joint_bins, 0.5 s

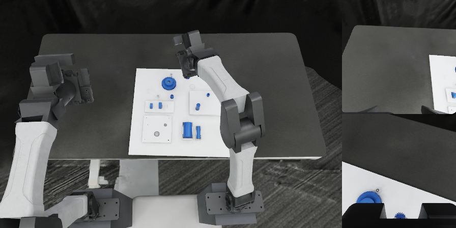R joints 15 121 99 -35 1 0, 484 -121 78, 53 14 -84, 26 -97 1, 12. L joints 0 73 72 -41 0 -1, 339 249 225, 74 0 -67, 1 -100 1, 74. Camera -39 -22 909, 39 -2 -92, -5 -100 1

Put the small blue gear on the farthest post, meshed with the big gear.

137 143 143 137 127 126 0 128 128 128 128 128 128 253
